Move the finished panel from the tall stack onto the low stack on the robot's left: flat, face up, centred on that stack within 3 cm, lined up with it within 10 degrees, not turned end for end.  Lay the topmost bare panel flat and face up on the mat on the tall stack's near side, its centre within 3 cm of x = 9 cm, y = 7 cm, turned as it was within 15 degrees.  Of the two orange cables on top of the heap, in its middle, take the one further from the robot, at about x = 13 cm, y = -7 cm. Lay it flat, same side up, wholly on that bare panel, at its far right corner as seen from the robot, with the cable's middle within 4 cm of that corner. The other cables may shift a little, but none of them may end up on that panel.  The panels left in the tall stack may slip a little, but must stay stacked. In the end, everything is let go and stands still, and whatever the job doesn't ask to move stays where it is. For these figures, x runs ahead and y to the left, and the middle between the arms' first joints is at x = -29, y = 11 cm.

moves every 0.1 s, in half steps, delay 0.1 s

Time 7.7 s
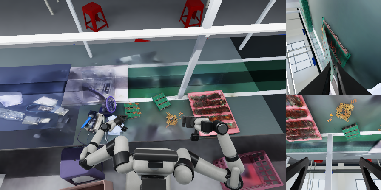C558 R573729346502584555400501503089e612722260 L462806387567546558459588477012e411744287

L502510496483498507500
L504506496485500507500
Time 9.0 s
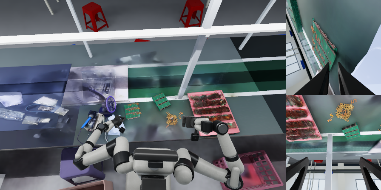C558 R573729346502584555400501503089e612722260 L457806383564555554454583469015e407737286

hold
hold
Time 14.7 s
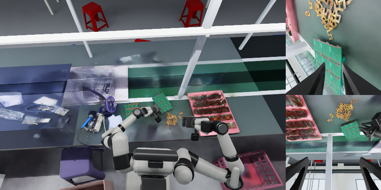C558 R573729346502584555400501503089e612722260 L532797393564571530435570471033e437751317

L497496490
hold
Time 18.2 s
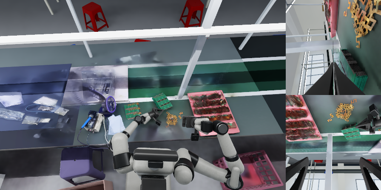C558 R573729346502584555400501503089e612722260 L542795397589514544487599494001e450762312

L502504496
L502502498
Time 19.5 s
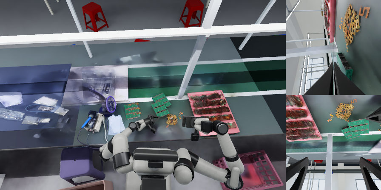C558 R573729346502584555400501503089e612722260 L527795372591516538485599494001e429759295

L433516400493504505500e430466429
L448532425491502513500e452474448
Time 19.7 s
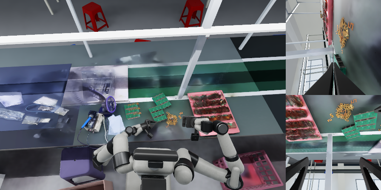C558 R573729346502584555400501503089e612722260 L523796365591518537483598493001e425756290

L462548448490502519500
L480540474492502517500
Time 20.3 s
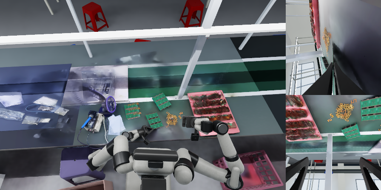C558 R573729346502584555400501503089e612722260 L518805358588532534471595487010e420753286

L494516499492500521500e494494501
L494512503492498519506e494494501
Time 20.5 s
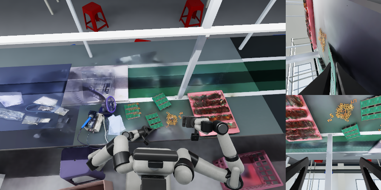C558 R573729346502584555400501503089e612722260 L518807357586540532463592485011e420753286

L495506506495498514505
L492512503495498514500
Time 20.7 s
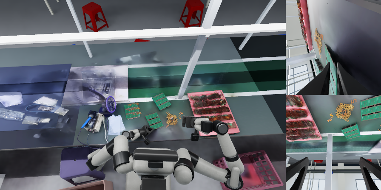C558 R573729346502584555400501503089e612722260 L518808357583546532457589483015e419752286

L492508501495498514500
L488502497495498508500
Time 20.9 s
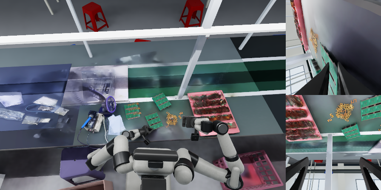C558 R573729346502584555400501503089e612722260 L517809357581550531454587482015e419752286

L480498494
L469496491
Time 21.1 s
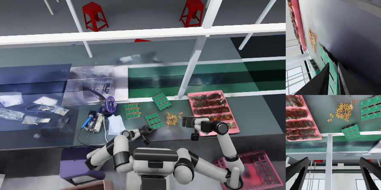C558 R573729346502584555400501503089e612722260 L516809356580551530452586481015e418750286

L463490491
L474492498
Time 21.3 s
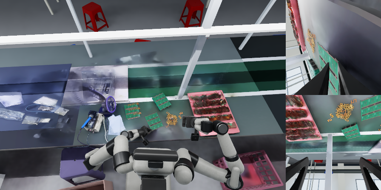C558 R573729346502584555400501503089e612722260 L513807355580551530452586481015e416748286

L488498501
L496498504
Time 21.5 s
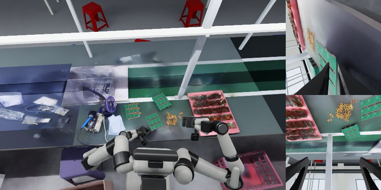C558 R573729346502584555400501503089e612722260 L511808355580552530452585481015e414747286

L497496506
L497496506
L497496506
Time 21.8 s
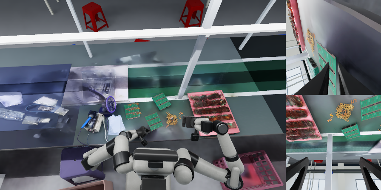C558 R573729346502584555400501503089e612722260 L512808355580552530452586481015e414747286

L498498504
L498498504
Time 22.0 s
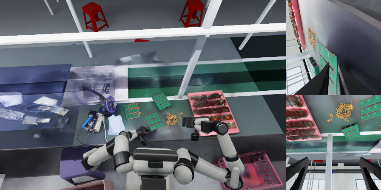C558 R573729346502584555400501503089e612722260 L511807355580551531453586480015e414746286

hold
hold
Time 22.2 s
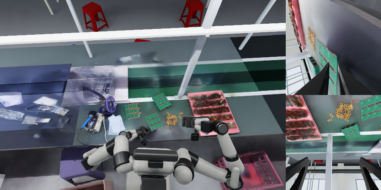C558 R573729346502584555400501503089e612722260 L511807355580551531453586480015e414746286

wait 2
L513492507499504510507
L525484514496506522507
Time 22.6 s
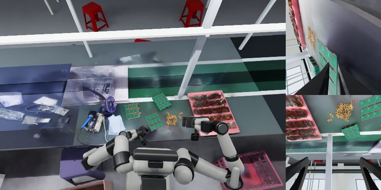C558 R573729346502584555400501503089e612722260 L512807356578556530448583480019e414746287

L556468529492510541516
L577458539491514555513
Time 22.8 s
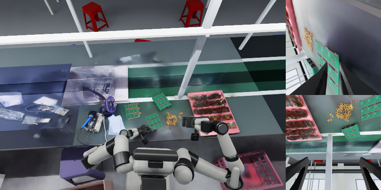C558 R573729346502584555400501503089e612722260 L517806358567570524433571478029e418748293

L597456555493516558511
L603466563493516560505e611524632
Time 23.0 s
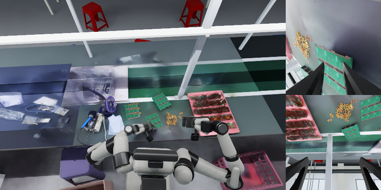C558 R573729346502584555400501503089e612722260 L525803364552583519419555480036e426751303

L611484562491516559500e640508645
L617482567493516560500
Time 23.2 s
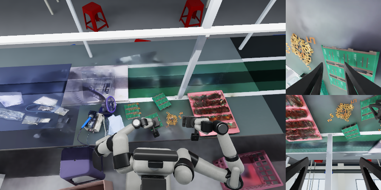C558 R573729346502584555400501503089e612722260 L535803370533594512408534482037e440752317

L618482569493516558500
L621482557491518553500
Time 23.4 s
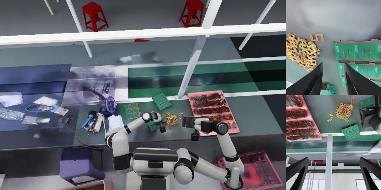C558 R573729346502584555400501503089e612722260 L544804377513599508402514484037e459748328

L603492541495516538500e659414583
L584500530498512524500e630414554
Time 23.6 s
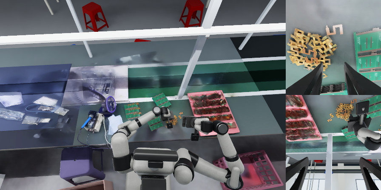C558 R573729346502584555400501503089e612722260 L554804381501600505401502489037e473740336

L548508520501506512500
L527510514502504504500
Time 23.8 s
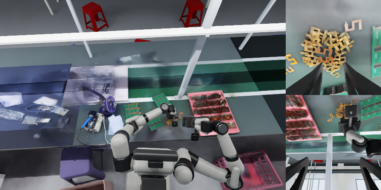C558 R573729346502584555400501503089e612722260 L558805383498600505401498490037e480736338

L514506505
L504502502e508488505
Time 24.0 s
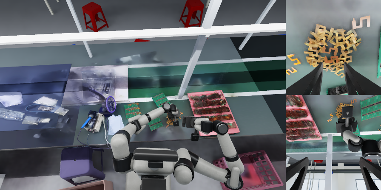C558 R573729346502584555400501503089e612722260 L559806383498600505401498490037e481735338

Le502490504
hold
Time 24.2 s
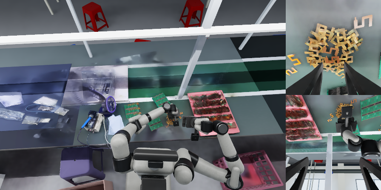C558 R573729346502584555400501503089e612722260 L559805383498600505400499490037e482735338

hold
hold
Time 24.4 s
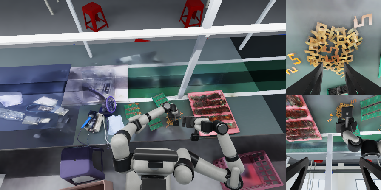C558 R573729346502584555400501503089e612722260 L559805383498600505400499490037e482734338

hold
hold
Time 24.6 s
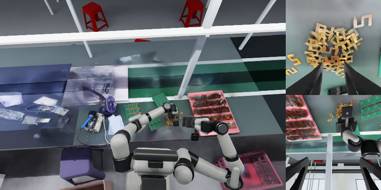C558 R573729346502584555400501503089e612722260 L559806383498600505400498491037e482734338

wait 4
L502508496
L505518492
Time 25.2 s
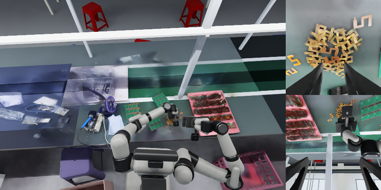C558 R573729346502584555400501503089e612722260 L559806383498600505400498491037e482734338

L503520494
L500518498
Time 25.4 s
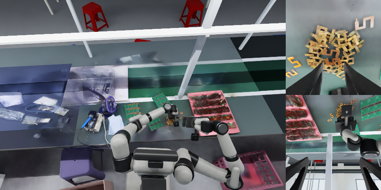C558 R573729346502584555400501503089e612722260 L559808382498600505400498491037e483735338

L500516500e506488505
L502514498e506486505
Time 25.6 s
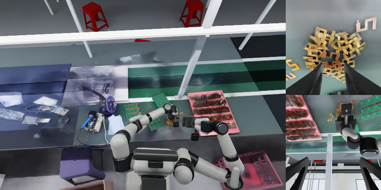C558 R573729346502584555400501503089e612722260 L559810382498600505400498491037e483734338

L500510500
L500508502
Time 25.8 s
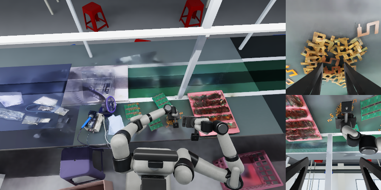C558 R573729346502584555400501503089e612722260 L559811382498600505400498491037e484733338

L498514500
L494518497
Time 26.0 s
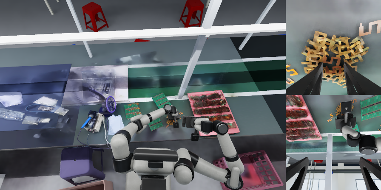C558 R573729346502584555400501503089e612722260 L560811382498600506400499491037e484733338

L494516499
L492514497
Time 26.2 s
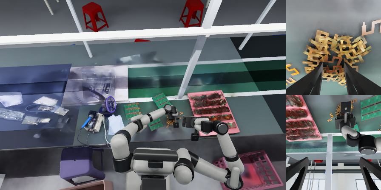C558 R573729346502584555400501503089e612722260 L560811382499600506400499491037e485733338

L492514497
L492512497
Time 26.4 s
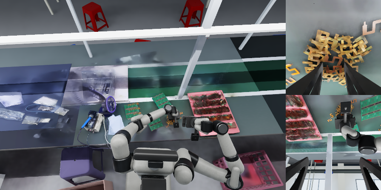C558 R573729346502584555400501503089e612722260 L560811382499600506400499491037e485733338

L490512497
L490512497
L490512497
L490512497
L490512495500498504500
L490512497499498506500
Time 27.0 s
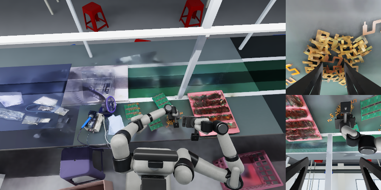C558 R573729346502584555400501503089e612722260 L560811382498600506400499491037e485733338

L490512497499500506495
L490512495498500504495
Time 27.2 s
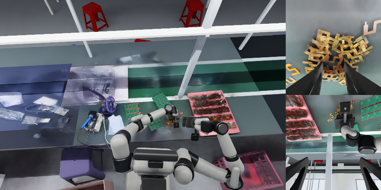C558 R573729346502584555400501503089e612722260 L561811383498600507400498491034e485733338

L488512495498500504495
L488512495498500504495
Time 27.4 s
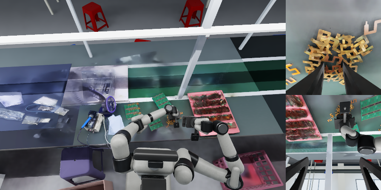C558 R573729346502584555400501503089e612722260 L560811383498600507400498491032e486733338

L488512495498500504495
L490512495498500502495
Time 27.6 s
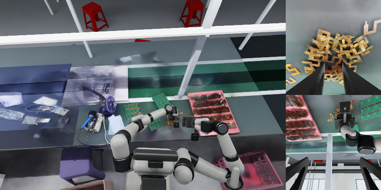C558 R573729346502584555400501503089e612722260 L560811382497600507400498491028e486733338

L490512497498500502495
L490510497498500502495
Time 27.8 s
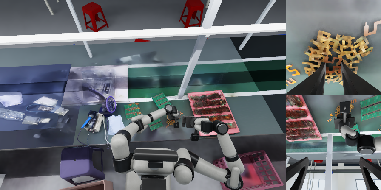C558 R573729346502584555400501503089e612722260 L561811382497600506400498491027e486733338

L488510499498500504495
L488510499498498502495
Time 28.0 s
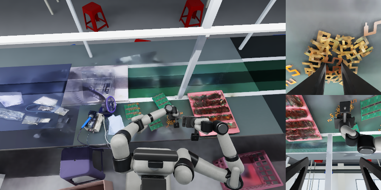C558 R573729346502584555400501503089e612722260 L561811382497600506400498492027e486733338

L490504499500498502509
L490498499
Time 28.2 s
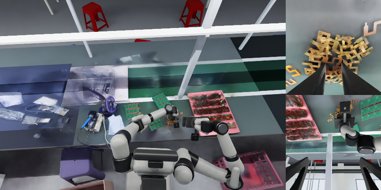C558 R573729346502584555400501503089e612722260 L560811382497600506400498491027e486733338

L490492499
L492484499
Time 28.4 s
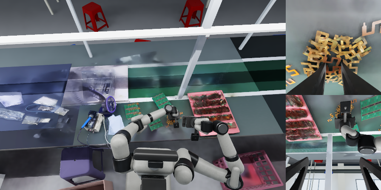C558 R573729346502584555400501503089e612722260 L559811382496600506400497491027e485733338

L494474499e489480509
L500462502e489472513
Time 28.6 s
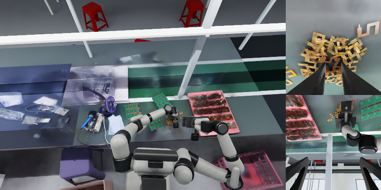C558 R573729346502584555400501503089e612722260 L559809381496600505401496491027e483731339

L501468508
L499484508
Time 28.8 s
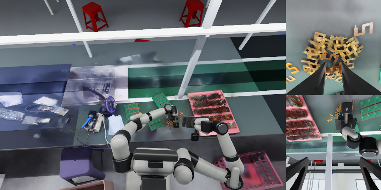C558 R573729346502584555400501503089e612722260 L559806382496600506400497491027e483730340

L498496502
hold
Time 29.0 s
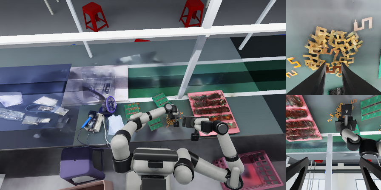C558 R573729346502584555400501503089e612722260 L558806382496600506401496491027e483730340

hold
hold
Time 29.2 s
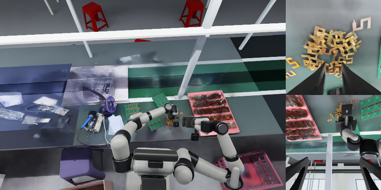C558 R573729346502584555400501503089e612722260 L559806382496600506401497489027e482730340

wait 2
L484498503496486498500
L467498507494474495500
L432506518495462493500
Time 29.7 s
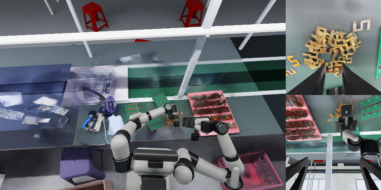C558 R573729346502584555400501503089e612722260 L557805382497600504402498483027e479731340

L406508524493454493500
L381512529494470497500e403486503
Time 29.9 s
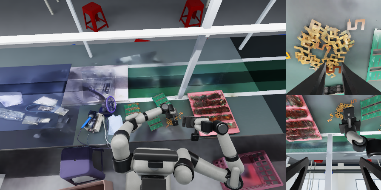C558 R573729346502584555400501503089e612722260 L549805384500600501405501468027e471732340

L373514533498488500500e409468504
L384512536
